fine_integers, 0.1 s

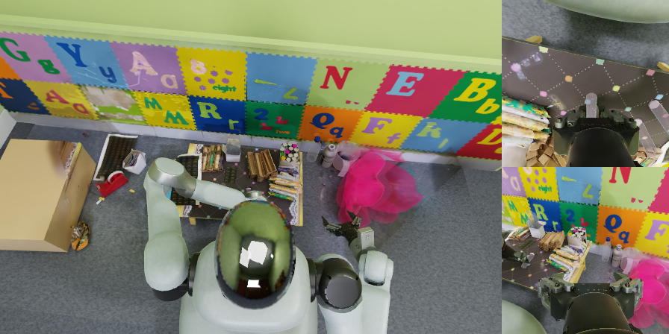R 299 -323 214, 78 22 -58, 27 -96 1, 102. L 423 11 18, 45 8 -89, -17 99 0, 21. Camera -116 13 1342, 48 0 -88, 3 -100 2
29905,-32257,21399,-26677,-3791,-13718,10180,42315,1057,1812,-2294,26581,513,2120

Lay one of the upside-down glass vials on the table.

29905,-32257,21399,-26677,-3791,-13718,10180,42331,1117,1726,-2321,26590,533,829
